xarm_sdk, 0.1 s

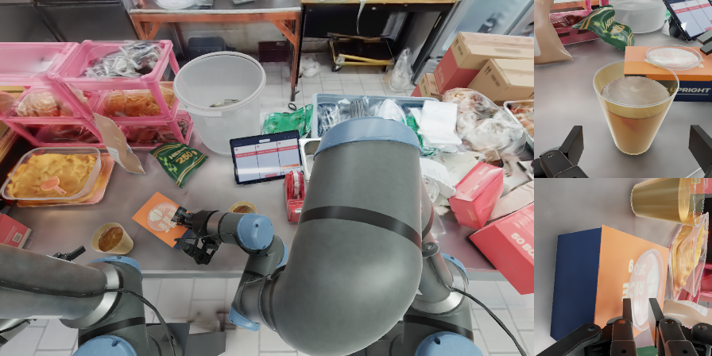R 338 277 81, 29 81 -51, 18 48 86, 16. L 240 489 75, 80 -47 -37, -50 -86 1, 88. Camera 74 6 744, 52 1 -85, -1 -100 -2
right.set_servo_cartesian([338.4, 276.7, 81.1, 120.6, -0.4, 159.9])
right.set_gripper_position(159)
left.set_servo_cartesian([240.1, 489.2, 74.8, 179.0, -68.0, -29.3])
left.set_gripper_position(850)

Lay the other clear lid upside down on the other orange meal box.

right.set_servo_cartesian([334.5, 266.7, 85.3, 120.4, -0.4, 159.9])
right.set_gripper_position(153)
left.set_servo_cartesian([240.1, 489.1, 74.6, 178.9, -67.9, -29.2])
